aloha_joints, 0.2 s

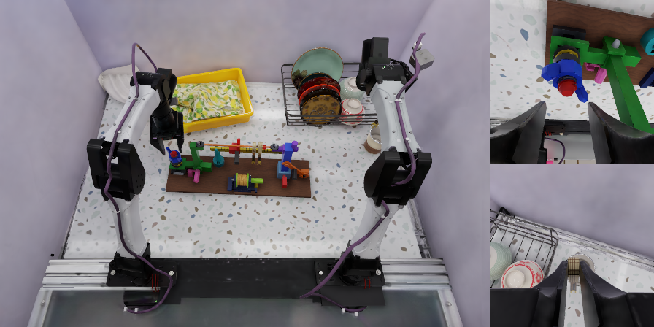R joints -2 114 117 -56 58 48, 458 -453 274, 28 -86 -43, -95 -32 0, 12. L joints -9 119 113 -85 0 -17, 354 235 141, -2 -1 -100, 13 -99 1, 47. Camera -159 8 966, 49 -1 -87, 0 -100 1
[-0.164, 2.074, 1.965, -1.476, 0.006, -0.294, 0.55, -0.039, 1.989, 2.048, -0.976, 1.011, 0.832, 0.14]

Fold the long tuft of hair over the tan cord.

[-0.164, 2.074, 1.965, -1.476, 0.006, -0.294, 0.55, 0.059, 1.921, 2.003, -0.986, 1.006, 0.792, 0.00]
